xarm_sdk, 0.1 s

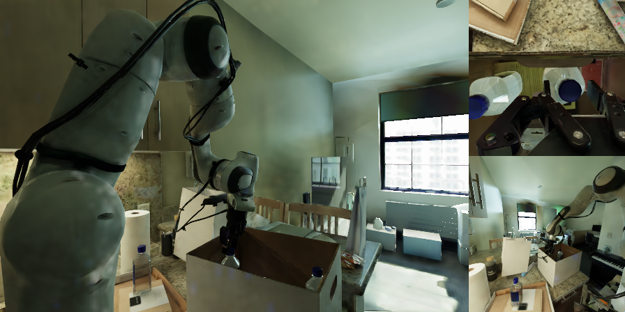R 535 147 222, -2 24 -97, 100 8 0, 52. Camera -111 -358 547, 80 60 0, 60 -80 -1
arm.set_servo_cartesian([535.5, 146.7, 221.5, -179.9, -13.8, 94.8])
arm.set_gripper_position(500)

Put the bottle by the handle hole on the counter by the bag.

arm.set_servo_cartesian([537.4, 146.0, 216.3, -179.7, -11.8, 94.3])
arm.set_gripper_position(503)
